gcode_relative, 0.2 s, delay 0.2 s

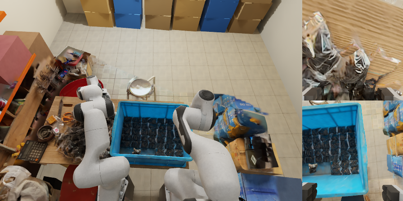R 323 -217 480, 0 2 -100, -5 -100 -2, 78. L 593 478 78, -33 -13 -93, 34 -94 1, 66. Camera -123 -11 1382, 53 3 -85, 11 -99 3

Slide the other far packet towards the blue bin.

T2 G91 G1 X1.1 Y0.5 Z-16.9 A0.6 B-1.0 C-1.4 S40.4
